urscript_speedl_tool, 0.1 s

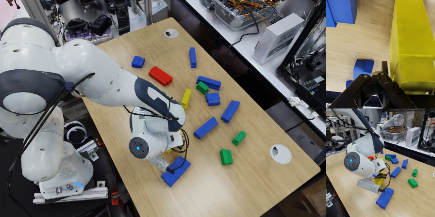R 57 919 435, 38 78 49, -79 0 61, 48. Camera 978, 0 85 53, 100 0 0

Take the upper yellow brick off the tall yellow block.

speedl(in_tool([0.000, 0.000, 0.000, 0.00, 0.00, 0.00]), a=5)
rq_move(116)
